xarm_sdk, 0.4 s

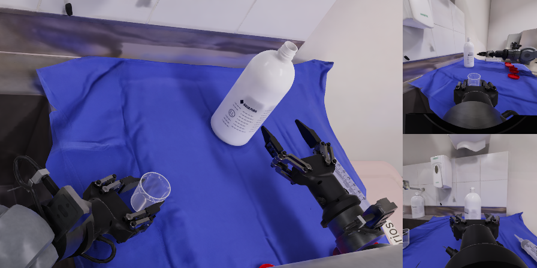R 482 -457 112, 98 18 0, 18 -98 0, 89. L 407 -199 37, 41 -87 -26, -91 -42 0, 47. Camera 4 213 702, 51 -55 -66, -34 -84 43
right.set_servo_cartesian([482.3, -456.5, 112.1, 122.5, -89.9, 67.7])
right.set_gripper_position(850)
left.set_servo_cartesian([407.2, -198.9, 37.4, 179.9, -74.7, -64.8])
left.set_gripper_position(444)

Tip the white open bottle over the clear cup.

right.set_servo_cartesian([482.3, -456.5, 111.9, 120.7, -89.9, 69.6])
left.set_servo_cartesian([407.3, -198.7, 87.2, 180.1, -74.9, -65.0])
left.set_gripper_position(418)
